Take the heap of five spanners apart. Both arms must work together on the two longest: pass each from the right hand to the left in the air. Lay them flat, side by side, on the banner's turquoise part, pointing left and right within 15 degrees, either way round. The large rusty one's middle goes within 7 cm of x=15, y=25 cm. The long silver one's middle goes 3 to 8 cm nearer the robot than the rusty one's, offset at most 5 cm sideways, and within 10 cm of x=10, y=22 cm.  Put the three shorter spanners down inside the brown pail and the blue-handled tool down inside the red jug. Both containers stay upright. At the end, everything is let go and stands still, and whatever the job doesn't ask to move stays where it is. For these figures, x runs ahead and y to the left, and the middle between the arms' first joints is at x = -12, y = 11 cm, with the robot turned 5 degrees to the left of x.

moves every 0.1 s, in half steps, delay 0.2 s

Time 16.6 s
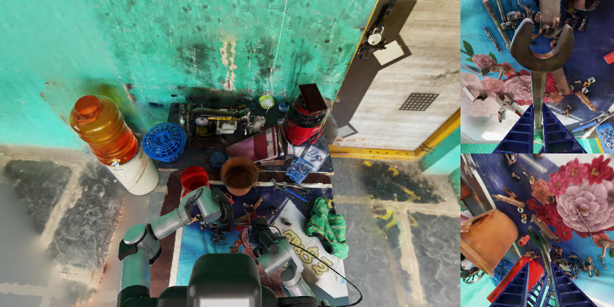C560 R522798334480578559475554420030e574773245 L507804334532595499502500600013e427742301

R530502515 L478512482
R525502511498502500500 L482508484
R526502513 L482508484
R526504517498502498500 L480508484
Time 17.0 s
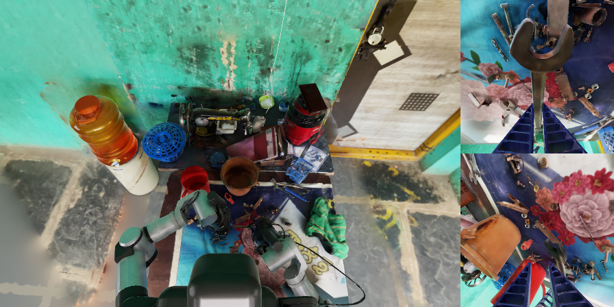C560 R526797335481579558474553419025e576772246 L503806332532595499502500600013e422744299

R528506517 L478510482
R528506517498504500500 L478510482
R521504512 L486506485
R519504512e515492508 L486506485e491512487
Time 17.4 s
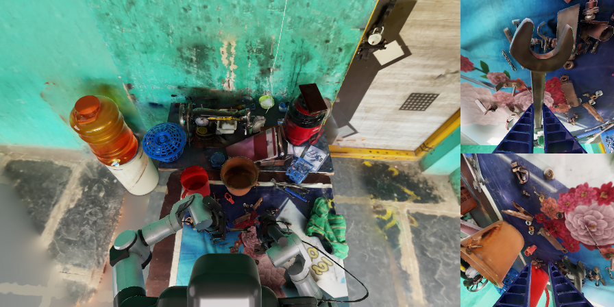C560 R530798337482580558474552419025e578771247 L499808329532595499502500600013e418745297

R522504516498502498500e517490512 L482508484e486514483
R528504517 L478510482
R526504517 L478508484
R521504512498502500500 L487504489
